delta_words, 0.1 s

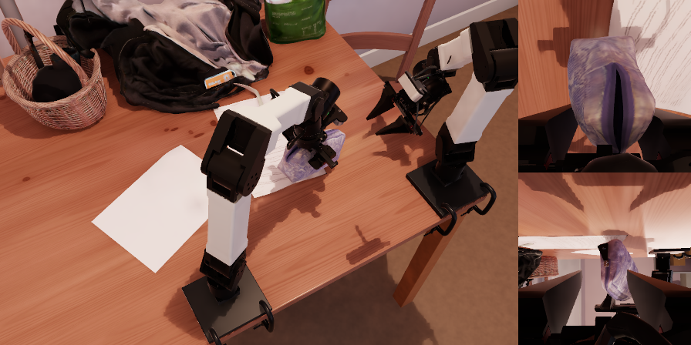R 287 1068 865, -83 47 -30, 33 -2 -94, 50. L 115 1047 754, 11 98 16, -60 -6 80, 52. Camera 1146, 0 83 56, 100 0 0

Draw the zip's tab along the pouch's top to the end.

R right 0 close 1 L left 18 up 14 away 6 tipnear 7 cw 9 tipleft 7 close 41
